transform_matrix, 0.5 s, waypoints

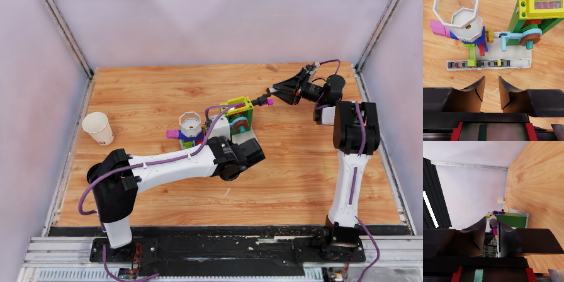R 511 -185 149, 44 90 4, 6 1 -100, 25. L 255 21 140, 74 20 -64, 26 -97 0, 33. Camera -179 3 955, 51 4 -86, 1 -100 -4
right matrix: 0.897 0.058 0.439 0.511 -0.440 0.012 0.898 -0.185 0.046 -0.998 0.037 0.149; gripper: 0.025
left matrix: 0.615 0.261 0.744 0.255 0.165 -0.965 0.202 0.021 0.771 -0.002 -0.637 0.140; gripper: 0.033

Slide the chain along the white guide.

right matrix: 0.896 0.057 0.441 0.512 -0.442 0.013 0.897 -0.185 0.046 -0.998 0.036 0.149; gripper: 0.024
left matrix: 0.594 0.284 0.753 0.271 0.171 -0.959 0.226 0.001 0.786 -0.005 -0.618 0.104; gripper: 0.032
